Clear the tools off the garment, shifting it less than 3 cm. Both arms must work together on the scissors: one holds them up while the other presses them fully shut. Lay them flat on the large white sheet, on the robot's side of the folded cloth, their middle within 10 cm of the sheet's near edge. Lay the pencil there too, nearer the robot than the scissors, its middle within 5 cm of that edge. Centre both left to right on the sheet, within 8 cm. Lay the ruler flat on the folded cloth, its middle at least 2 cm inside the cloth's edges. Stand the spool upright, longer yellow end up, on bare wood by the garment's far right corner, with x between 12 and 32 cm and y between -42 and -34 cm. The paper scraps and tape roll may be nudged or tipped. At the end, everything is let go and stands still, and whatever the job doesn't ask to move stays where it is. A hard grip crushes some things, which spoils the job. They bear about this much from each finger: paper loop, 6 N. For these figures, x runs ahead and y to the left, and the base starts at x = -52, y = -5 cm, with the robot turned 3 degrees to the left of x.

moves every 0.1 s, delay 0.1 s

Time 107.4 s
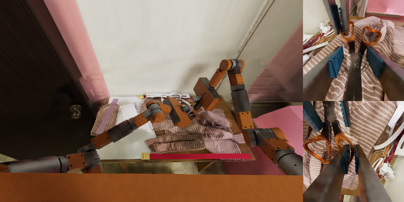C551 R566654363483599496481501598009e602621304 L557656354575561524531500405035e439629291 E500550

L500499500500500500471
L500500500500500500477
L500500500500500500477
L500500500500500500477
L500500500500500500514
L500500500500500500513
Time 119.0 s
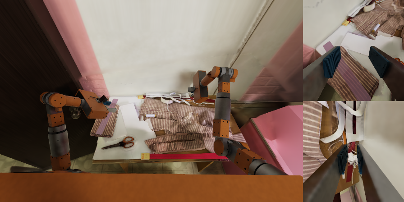C551 R568656393498592540503461592015e572626296 L447643358552574543563500422052e420643273 E500550

R503508500
R503507500499500499500
R502506499
R501504500499501500500
R501504500
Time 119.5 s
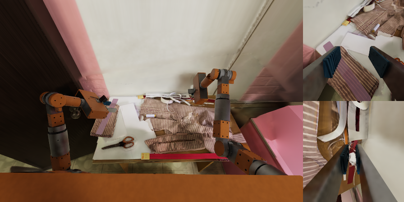C551 R569659392499593538503462592012e573627295 L447643358552574543563500422052e420643273 E500550

R500504500
R500505500
R501505500
R500504500
R500504500499500500500
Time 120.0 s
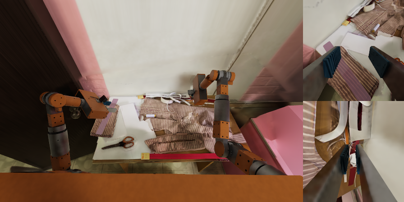C551 R569662393499593538504462593012e573628295 L447643358552574543563500422052e420643273 E500550

R500504500
R500504500
R500504500
R500504500
R500504500
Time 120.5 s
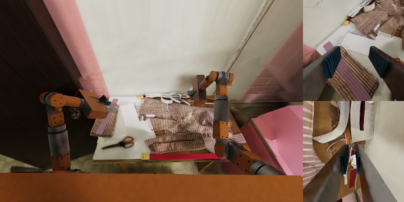C551 R569664393499593537504463593012e573628294 L447643358552574543563500422052e420643273 E500550

R500504500499500500500
R500502500
hold
hold
hold
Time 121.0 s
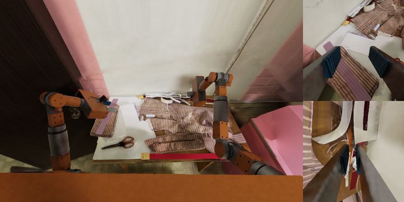C551 R569666392499593536503464593012e573628294 L447643358552574543563500422052e420643273 E500550

hold
R499501501
R498502501499500500500
R497502501
R497501502499500500500
R497501501
R497500501
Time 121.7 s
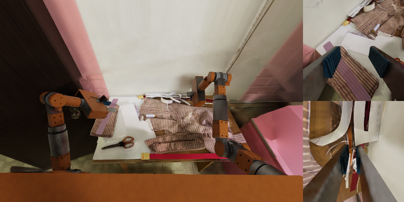C551 R569667393499594534504466594012e573627295 L447643358552574543563500422052e420643273 E500550

R496501501
R496501501499500500500
R496501500
R496500501
R497500500
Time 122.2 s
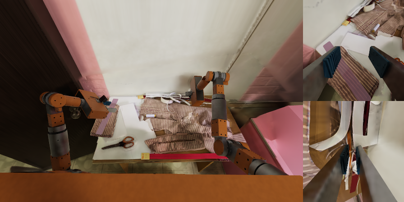C551 R567667393499594533504467594012e572626296 L447643358552574543563500422052e420643273 E500550

hold
hold
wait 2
R498501501
R497502502
R498504501
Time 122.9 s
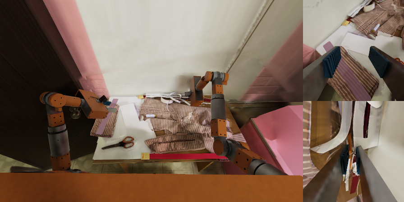C551 R566668393499594533504467594012e572626296 L447643358552574543563500422052e420643273 E500550

R499506500
R500507499
R500505500
R500505500
R500505500
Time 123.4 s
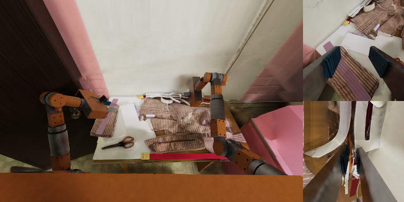C551 R566669394499594534504466594012e572626296 L447643358552574543563500422052e420643273 E500550

R500504499
R500503500
R500503500
R500502500499500500495
R500500500499500500495
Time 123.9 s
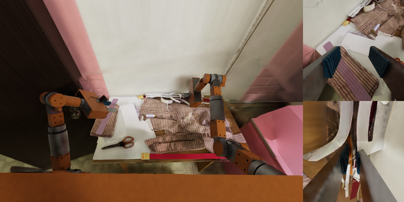C551 R565671394499594533504467594010e572627295 L447643358552574543563500422052e420643273 E500550

R500500500500500500495
R500500500501500500495
hold
hold
hold
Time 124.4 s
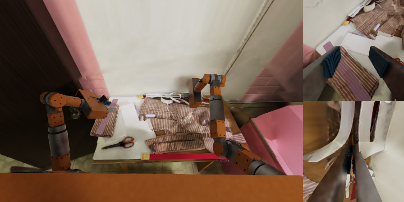C551 R565672394499594533504467594003e572627295 L447643358552574543563500422052e420643273 E500550

R500494500500500500509
R500488500
R500490501
R500496501
hold
hold
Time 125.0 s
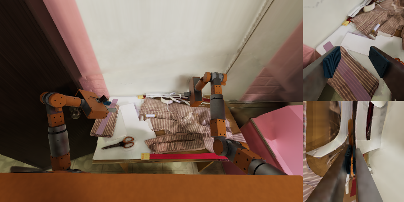C551 R566669394499594533504467594003e571626296 L447643358552574543563500422052e420643273 E500550

hold
R504500499500501494500
R508500497499502488500
R509498497499502490500
R511497497500503494500
R513497496500504496500
R513496497500503496500
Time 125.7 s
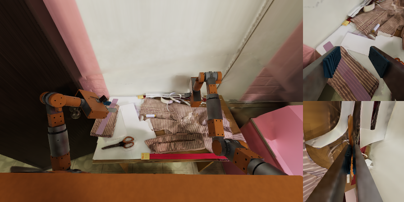C551 R570668392514594532503468595003e570626296 L447643358552574543563500422052e420643273 E500550

R513497497500504496500
R514497496500505496500
R514497496499504497500
R513497497499504497500
R509498499500503498500
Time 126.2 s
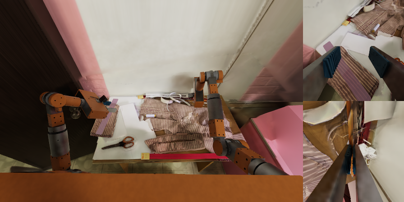C551 R577667390523593529508468594003e572626296 L447643358552574543563500422052e420643273 E500550

R504493498501501501500
R502489496501500504500
R502487495501500504500
R502487495501500504500
R501491497501500503500
